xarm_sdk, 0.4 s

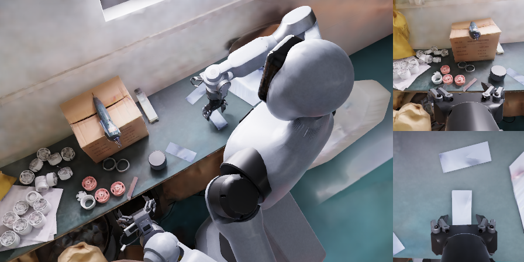R 369 -213 55, 2 -10 -100, -26 -96 9, 75. L 300 334 193, 78 -21 -59, -27 -96 -1, 90. Camera -123 473 1311, 34 -39 -86, -75 -66 0
right.set_servo_cartesian([369.0, -213.1, 54.6, 174.9, -2.4, -14.7])
right.set_gripper_position(713)
left.set_servo_cartesian([299.9, 333.6, 192.9, -179.1, -53.7, -16.4])
left.set_gripper_position(850)

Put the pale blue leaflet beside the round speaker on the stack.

right.set_servo_cartesian([370.4, -209.5, 93.1, 174.9, -2.5, -14.7])
right.set_gripper_position(848)
